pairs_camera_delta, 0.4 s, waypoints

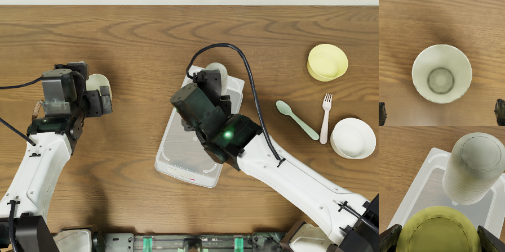R 33 -57 754, -7 -40 92, 100 -8 5, 61. L -262 -83 823, -3 -40 92, 100 -8 0, 92. Camera 889, 1 -32 -95

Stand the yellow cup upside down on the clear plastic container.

R: position x=+0 y=+4 z=+14 rotation rx=+0.7 ry=+1.5 rz=-0.5 grip=-5 | L: position x=+0 y=+5 z=+23 rotation rx=-1.7 ry=-1.4 rz=+1.2 grip=+1
